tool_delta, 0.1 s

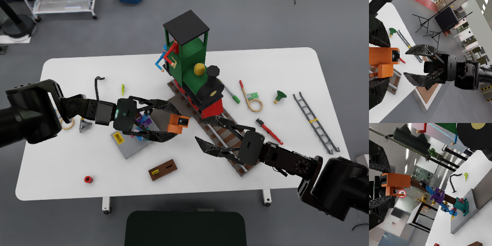R 33 597 230, -90 17 40, -30 43 -85, 40. L -27 594 246, 93 36 -5, -21 42 -89, 48. Camera 856, -1 92 39, 100 1 0

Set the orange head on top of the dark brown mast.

R500500500500500500501 L520492512511514492455
